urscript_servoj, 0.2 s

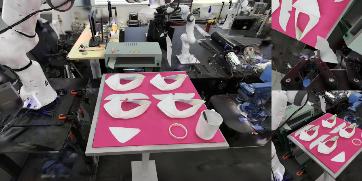R joints -6 37 37 -77 -32 120 7, 736 263 317, 28 1 -96, -44 89 -12, 43. Camera 531 -680 632, 2 78 -63, 100 -4 0
servoj([-0.0973, 0.6533, 0.6513, -1.3387, -0.5537, 2.1018, 0.1307])
rq_move(132)

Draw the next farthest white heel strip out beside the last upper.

servoj([0.0061, 0.7872, 0.5674, -1.1395, -0.6005, 2.1006, 0.2902])
rq_move(246)
